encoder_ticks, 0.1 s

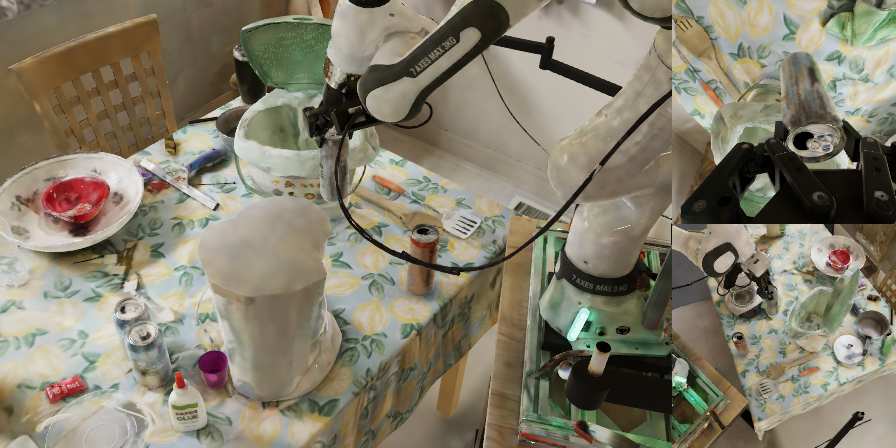R joints -56 -15 45 -148 -5 154 43, 485 -131 316, 23 -25 -94, 75 66 0, 56. Camera 198 908 1058, 20 -72 -66, -96 -26 0
1405,1881,2561,363,1988,3803,2537,56

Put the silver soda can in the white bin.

1371,1896,2556,499,1972,3669,2575,56
